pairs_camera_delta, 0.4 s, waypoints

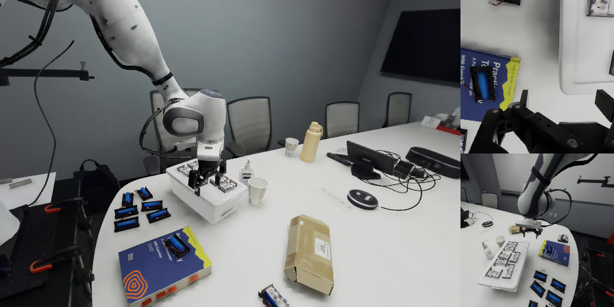R -80 130 796, -9 87 48, 70 -29 65, 88. Camera 664, 8 -89 -45

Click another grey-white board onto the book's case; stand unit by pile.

position x=+73 y=-50 z=+100 rotation rx=-2.5 ry=+0.1 rz=+0.1
